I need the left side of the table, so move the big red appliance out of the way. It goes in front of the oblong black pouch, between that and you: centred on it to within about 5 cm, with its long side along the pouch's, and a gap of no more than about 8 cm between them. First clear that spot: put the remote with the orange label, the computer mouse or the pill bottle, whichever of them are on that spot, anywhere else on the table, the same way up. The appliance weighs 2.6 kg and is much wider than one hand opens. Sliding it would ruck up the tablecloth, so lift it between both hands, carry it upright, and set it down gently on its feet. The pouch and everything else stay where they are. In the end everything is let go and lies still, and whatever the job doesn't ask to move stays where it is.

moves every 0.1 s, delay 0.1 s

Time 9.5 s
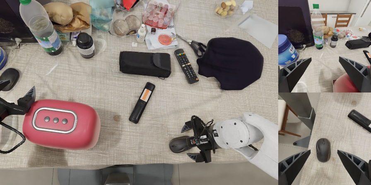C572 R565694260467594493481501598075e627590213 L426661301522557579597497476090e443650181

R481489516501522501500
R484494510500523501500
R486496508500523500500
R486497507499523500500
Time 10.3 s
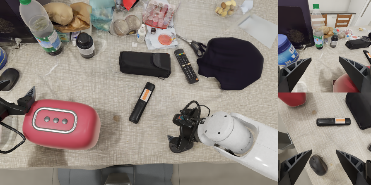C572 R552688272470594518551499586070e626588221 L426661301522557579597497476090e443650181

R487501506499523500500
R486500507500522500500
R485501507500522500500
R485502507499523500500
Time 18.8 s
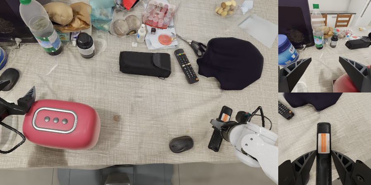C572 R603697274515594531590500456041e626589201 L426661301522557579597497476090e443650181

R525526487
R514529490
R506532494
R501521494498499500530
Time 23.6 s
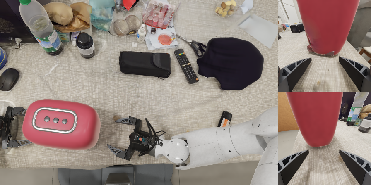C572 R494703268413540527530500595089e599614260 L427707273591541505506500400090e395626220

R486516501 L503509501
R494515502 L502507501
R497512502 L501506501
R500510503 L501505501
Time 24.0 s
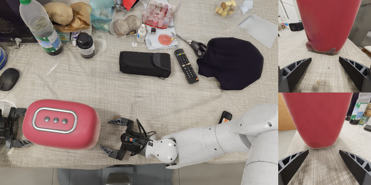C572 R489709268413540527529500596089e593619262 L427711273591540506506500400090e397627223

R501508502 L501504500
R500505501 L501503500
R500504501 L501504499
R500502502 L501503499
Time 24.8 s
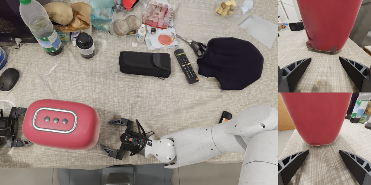C572 R488712268413540527529500596089e591621262 L428711274591540505506500400090e397627226

L501503498
L501503498
L501503498
R500496501 L501498498
R500492501 L501492498
R491493501 L508493496
R482497501 L516498495
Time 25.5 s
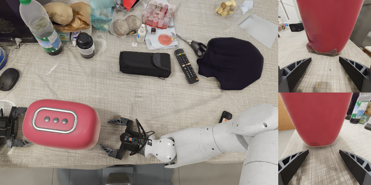C572 R488711268413541527529499596089e592620262 L428710274591540506506500400090e396626224

R478498500 L521501493
R480500499 L519501493
R483501500 L516502495
R485502501 L514503496
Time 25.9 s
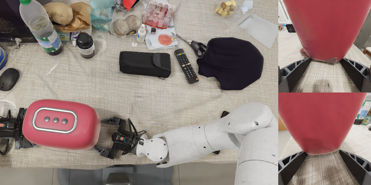C572 R481711268413541527529499596089e587623264 L436710273591541506506500400090e393623221

R487496501 L510501499
R489491501 L509498500
R488489501 L510497500
R486487501 L512497500
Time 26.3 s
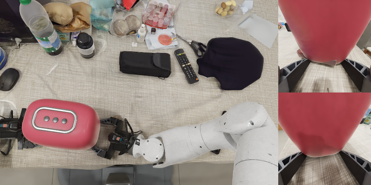C572 R479712268414543527530499595089e585624264 L437711273590542506507500400090e392622220

R486485500500500503500 L513495501
R485483500500499504500 L513494501
R486478501501499504500 L513488501501502497500
R486472501501499504500 L513483501501502497500
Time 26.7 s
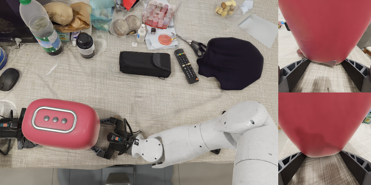C572 R478712268415544527530499595089e585623265 L437711273590544506507499400090e392622220

R486466502500500505500 L513478501501501497500
R487463506501501506500 L510476500501501497500
R487462505502500506500 L509476499502502497500
R487463506502500506500 L510477500502502497500
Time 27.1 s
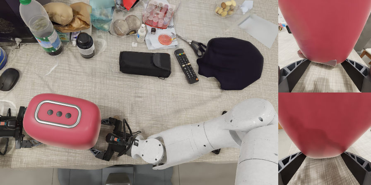C572 R478707267415546526529500596090e587620266 L438705273590543506507498400090e389617218

R487467506501500506500 L510481500501502497500
R488471505501500506500 L510485499501502497500
R488475505502500506500 L510489499501502497500
R487479506502500505500 L510493499501501497500
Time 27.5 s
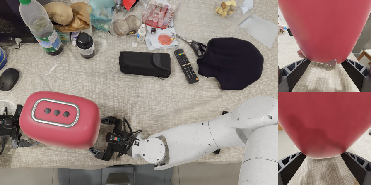C572 R478701267415546526529500596090e589617266 L438699273590543506507499400090e387612216

R487481506502500505500 L510495499501501497500
R487481506502500506500 L510495499501502497500
R487480506502500506500 L510494500501502497500
R487480506502500506500 L510494500501502497500
R487481506502500506500 L510494499501502497500
R487481505502500506500 L510494499501502497500
R489481506501500506500 L511494500501502497500
R490481506501500506500 L512494500501502497500
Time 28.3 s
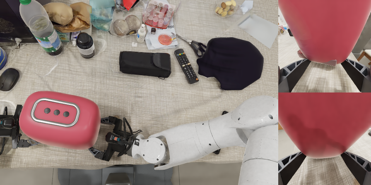C572 R478700267415546526529500596090e590616266 L438699273590543506507499400090e386612216

R495481509502500505500 L517494503502501497500
R500481512502500505500 L521494505502501497500
R508481514502500506500 L529494507501501497500
R514482516502500506500 L535493510501502497500
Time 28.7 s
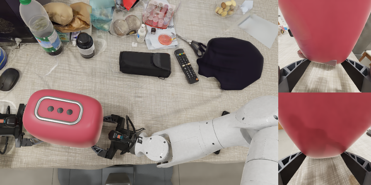C572 R481700269415546526529499596090e592614265 L441699275590543507508499400090e387612216

R520483520501499505500 L541492513502502497500
R523483522502499505500 L544491515502501497500
R525484523502500505500 L546490515502501497500
R525484523502500505500 L547490515502501496500
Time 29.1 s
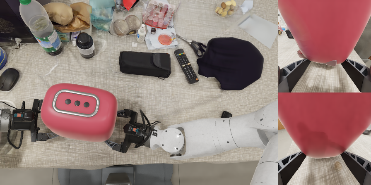C572 R494700274414545524527500596090e600609262 L454699280589544507509498400090e388615218

R525484524502499505500 L548489516503501496500
R525485524502499505500 L548489516503501496500
R524484524502500505500 L547488515502501496500e513520506
R524485523502500504500 L548488514502501496500e514521506
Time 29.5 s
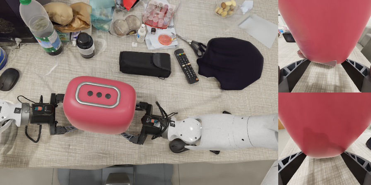C572 R507700280414545523526501597090e606604259 L466699285589544509511498401090e390619220

R524485524503499504500 L548488514502501496500
R525485524503499505500 L549487514502501496500
R524485525503499505500 L549486515502501496500
R524486524503499504500 L549487514502501496500
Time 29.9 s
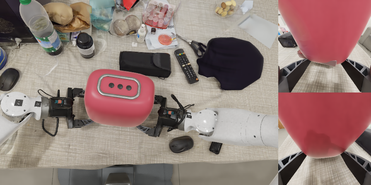C572 R521700287413545521524501597090e610600255 L480699291589545511513498401090e396626223

R524487525503499504500 L549488515502501495500
R524488525503499505500 L549488515502502495500
R520492523503500504500e501505497 L545491513502502496500
R517496521503500504500e500509497 L542494511502502496500e525519510
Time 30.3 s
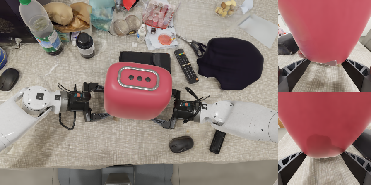C572 R535700294413544520523501597090e612599253 L495699298589545512514498401090e402632228

R510498518503499504500 L535497507502501495500e523517507
R503498517503499504500 L529498506502501495500
R496499513503500504500 L521500502502502496500
R492500511503500504500 L518499502502502496500
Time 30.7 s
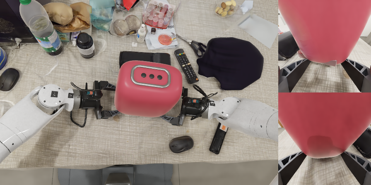C572 R545705298413545519522502598090e611604253 L504704301589544513515499401090e410638232

R489499510503500504500 L515499500502502496500
R488498510503500504500e497512498 L514498500502502496500
R488495509503500505500e499511496 L514496500502502496500
R488493509503500505500 L514494500502502496500
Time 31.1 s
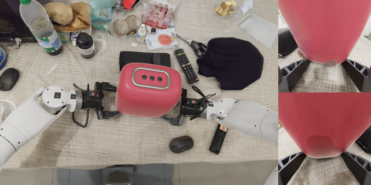C572 R545710299413545519522502598090e609608253 L505709302589544513515499401090e413639233

R491494508503500504500 L511495499502502496500
R494496506502500503500 L508497498501502496500
R497497505502501503500 L506499497501502497500
R500499505502501502500e501508494 L503500497501502498500
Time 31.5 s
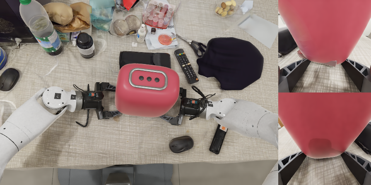C572 R545711299412543519522501598090e608610253 L505710302589543513515500401090e415640233

R503498504e503507492 L500498498
R507497504 L497498498
R511496504 L492496500
R514495502 L487495501
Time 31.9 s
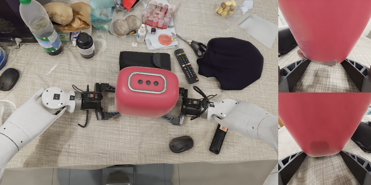C572 R546711299411542520522500598090e609612251 L504711302590542512513500401090e415640233

R520491501 L479491504
R526488498 L473487504
R525475500e518486481 L474475504
R521465501e522479476 L478465503e480488488
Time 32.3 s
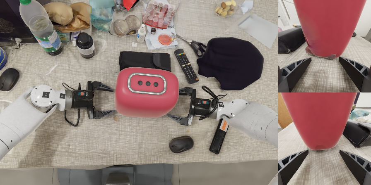C572 R555706299411541520522500598090e612609247 L496706302591541511513500401090e410637232

R514456502 L484459502e481488487
R510454500 L489458501
R504471501 L494474500
R501490501 L497493499
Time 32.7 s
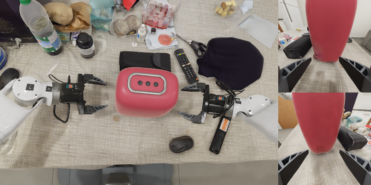C572 R561691299411541521523500597090e620600239 L490690303590541512513500401090e403632228

R498499499 L499500498
L499500499
hold
hold
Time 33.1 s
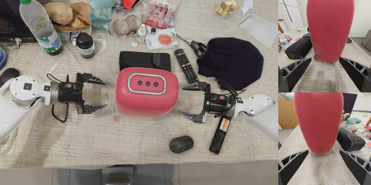C572 R561690299411541521522500597090e620599238 L490689303590541512513501401090e402631228

hold
hold
hold
hold
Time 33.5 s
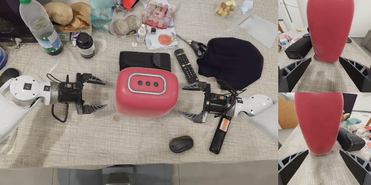C572 R561690299411541521522499597090e620599238 L490689303590541512513501401090e401631228

hold
hold
hold
hold
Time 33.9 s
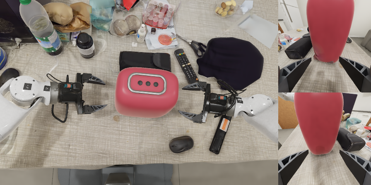C572 R561690299411541521522499597090e620599238 L490689303590541512513500401090e401631228

hold
hold
hold
hold
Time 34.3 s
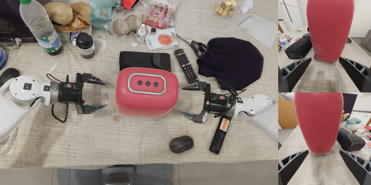C572 R561690299411541521522499597090e620599238 L490689303590541512513500401090e401631228

done
